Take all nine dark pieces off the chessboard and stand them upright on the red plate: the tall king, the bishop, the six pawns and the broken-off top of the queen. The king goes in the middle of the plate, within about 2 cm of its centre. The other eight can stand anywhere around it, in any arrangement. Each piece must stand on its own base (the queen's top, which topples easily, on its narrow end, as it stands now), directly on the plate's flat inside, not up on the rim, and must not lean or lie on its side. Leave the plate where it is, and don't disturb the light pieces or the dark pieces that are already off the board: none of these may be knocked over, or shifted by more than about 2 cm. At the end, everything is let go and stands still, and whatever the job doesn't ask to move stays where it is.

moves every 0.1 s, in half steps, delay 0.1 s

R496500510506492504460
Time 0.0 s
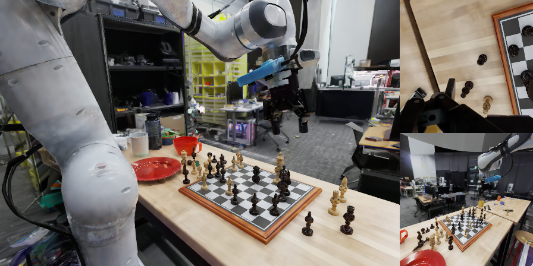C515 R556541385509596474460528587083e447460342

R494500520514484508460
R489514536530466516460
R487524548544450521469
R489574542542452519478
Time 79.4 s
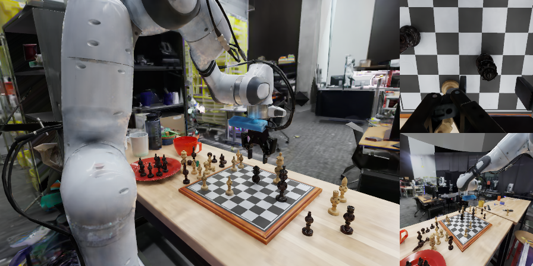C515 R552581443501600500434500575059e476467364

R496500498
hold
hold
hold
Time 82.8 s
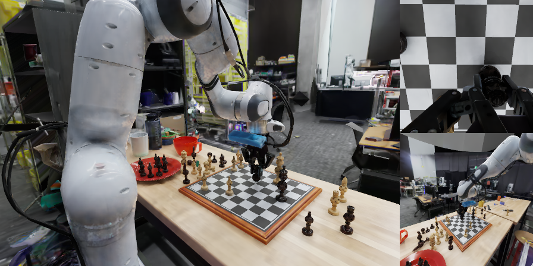C515 R552593443501600500434500575027e480469366

R405360537
R369368554
R339400564500500506490
R325428567500500506490
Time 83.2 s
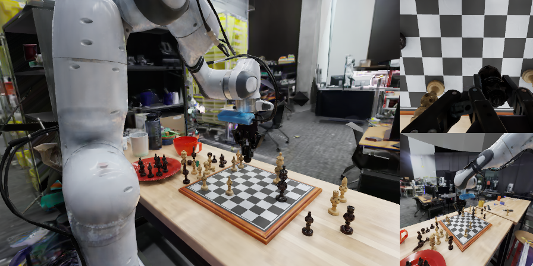C515 R541574449503600500434502575027e469465363

R321456563500502508490
R321472559500502508490
R323484557498502508490
R323488559498502506490
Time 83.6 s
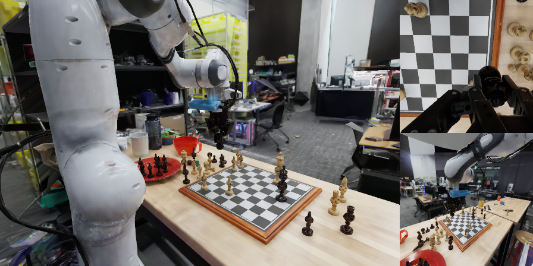C515 R512566462503600501434501575027e459462361

R323492561498502506490
R323496561498502506490
R325500561498502506490
R329504565496502506490
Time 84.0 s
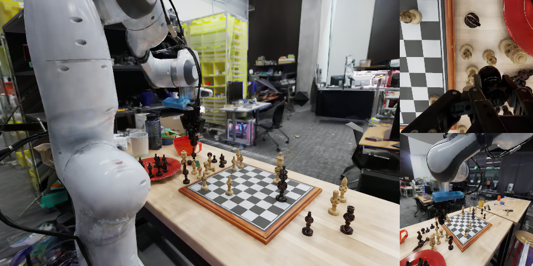C515 R488566471503600501434501575027e455462361

R333510571496502506490
R337518578496500506490
R339534584496500506490
R341546586496500506490
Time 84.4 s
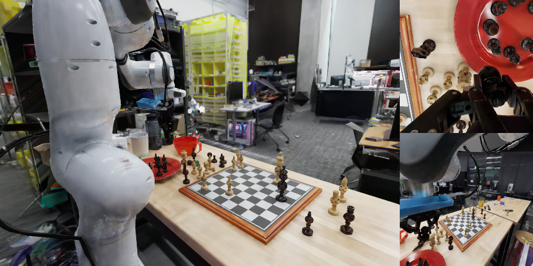C515 R462567480503600502434501575027e453463365

R355572584496500508490
R367592582496502508490
R409606565496502508490
R443612551498502508490
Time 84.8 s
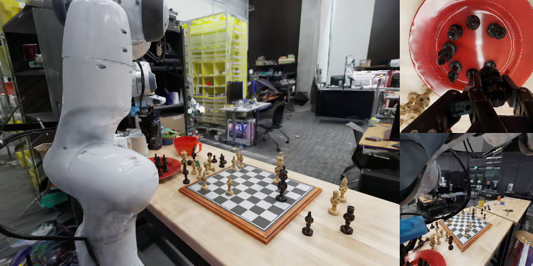C515 R440576488504600501434502575027e457468377

R475592538498502508490
R494568528498502506490
R498534524
R498512520
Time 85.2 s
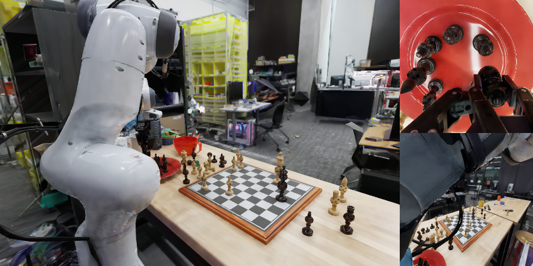C515 R436590491501600500434501575027e461473387

R496498518
R494496516
R496496514
R496498512
